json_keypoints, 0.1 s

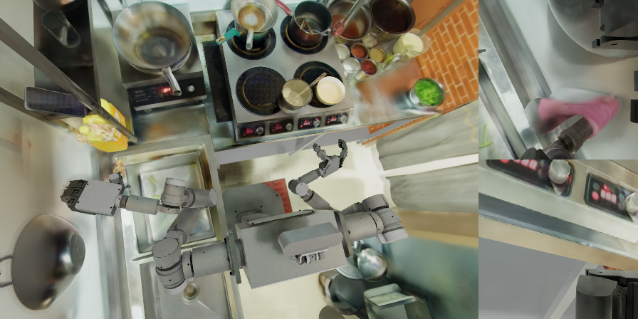R 373 -416 292, 93 4 -36, 7 95 30, 124, tips -60 -29 152, -103 -169 146, -78 -190 142, -6 -90 64. L 281 622 569, -1 18 -98, -7 98 18, 90, tips -59 64 141, -78 164 130, -57 191 129, -11 105 33. Camera 169 217 1399, 19 -13 -97, -18 -98 10
{"right": {"points": [260.9, -421.1, 334.7, 367.4, -484.9, 270.2, 378.1, -347.8, 313.1], "thumb": [-60.4, -28.5, 151.9], "index": [-102.7, -169.5, 146.1], "middle": [-78.5, -190.0, 142.1], "ring": [-5.5, -89.8, 63.7]}, "left": {"points": [282.8, 601.1, 686.8, 277.3, 676.6, 578.6, 285.0, 568.2, 558.9], "thumb": [-58.9, 63.8, 140.7], "index": [-78.3, 163.9, 130.4], "middle": [-57.0, 191.0, 128.9], "ring": [-10.9, 104.7, 32.5]}}

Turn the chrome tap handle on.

{"right": {"points": [260.9, -421.0, 334.8, 367.4, -484.8, 270.2, 378.2, -347.7, 313.2], "index": [-102.8, -169.5, 146.1], "middle": [-78.5, -190.1, 142.1]}, "left": {"points": [280.7, 602.4, 680.3, 275.4, 679.1, 572.1, 283.2, 567.8, 552.2], "thumb": [-58.9, 63.8, 140.8], "index": [-77.9, 163.1, 130.3], "middle": [-57.0, 190.9, 128.9], "ring": [-11.0, 104.7, 32.3]}}
